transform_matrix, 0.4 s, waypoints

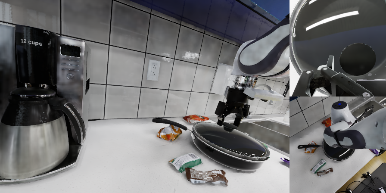R 537 -71 119, 0 0 -100, 15 99 0, 87. Camera 246 470 297, 90 -39 -20, -37 -92 14
matrix: -0.988 0.152 -0.001 0.537 0.152 0.988 -0.004 -0.071 0.001 -0.004 -1.000 0.119; gripper: 0.087

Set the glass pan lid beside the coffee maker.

matrix: -0.988 0.152 -0.001 0.535 0.152 0.988 -0.005 -0.074 0.000 -0.005 -1.000 0.110
